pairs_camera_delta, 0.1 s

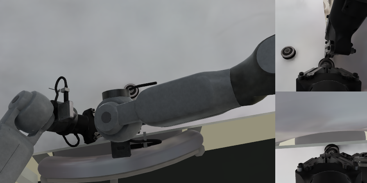R -36 107 1091, 3 17 98, -99 12 0, 2. L -57 111 1096, 68 20 71, 11 93 -36, 0. Camera 1083, 0 -38 -93

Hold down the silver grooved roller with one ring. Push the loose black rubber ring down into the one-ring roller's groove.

R: position x=+9 y=+0 z=+3 rotation rx=+0.0 ry=+0.9 rz=+0.0 grip=-2 | L: position x=-4 y=+1 z=+3 rotation rx=-0.3 ry=-0.7 rz=+0.0
